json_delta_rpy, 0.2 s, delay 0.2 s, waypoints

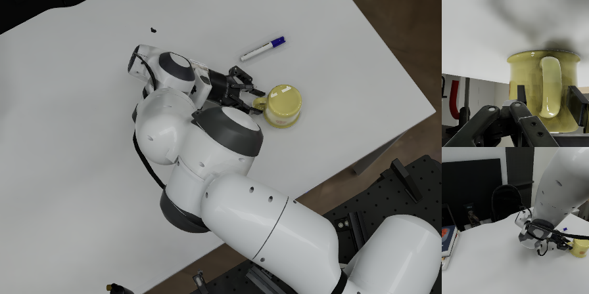R 489 -122 54, -55 -67 -50, 78 -63 -2, 46. Camera 107 215 1453, 23 -13 -96, -51 -86 0

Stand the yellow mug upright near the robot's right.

{"arm": {"position": {"x": 2.8, "y": -2.1, "z": -2.6}, "rotation": {"roll": -0.1, "pitch": -0.7, "yaw": 1.8}, "grip": 0.00}}
